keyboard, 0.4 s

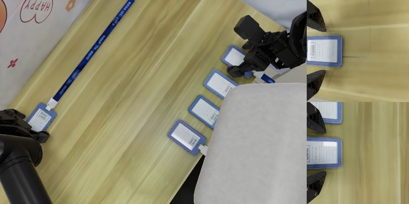R 266 1014 301, -28 94 20, 58 0 81, 82. L -369 1014 84, 10 99 14, -82 0 57, 82. Camera 1020, 0 99 15, 100 0 0

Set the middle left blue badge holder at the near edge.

L> a1 f1 w1 x25
